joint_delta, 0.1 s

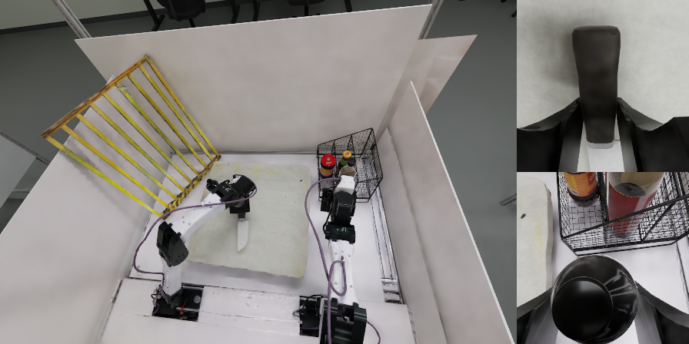R joints -7 74 53 -7 -1 0, 387 -344 193, 85 -9 -52, -11 -99 0, 65. L joints -38 122 110 -65 -17 -42, 365 56 106, 33 9 -94, 12 -99 -5, 32. Camera -12 -196 1064, 51 17 -84, 9 -99 -14

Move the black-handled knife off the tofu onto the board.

R500500500500500500459 L503440495508504529468
